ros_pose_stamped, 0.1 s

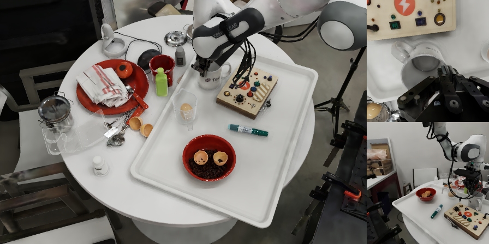R 691 -156 90, 0 1 -100, 18 98 1, 5. Camera 321 713 1148, 26 -51 -82, -89 -45 -1
pose: {position: {x: 0.6912, y: -0.1558, z: 0.0896}, orientation: {x: -0.093, y: -0.996, z: -0.005, w: 0.003}}
gripper: {position: 0.0052}

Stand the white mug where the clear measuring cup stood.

pose: {position: {x: 0.6644, y: -0.1188, z: 0.1554}, orientation: {x: -0.129, y: -0.992, z: 0.000, w: 0.003}}
gripper: {position: 0.0000}
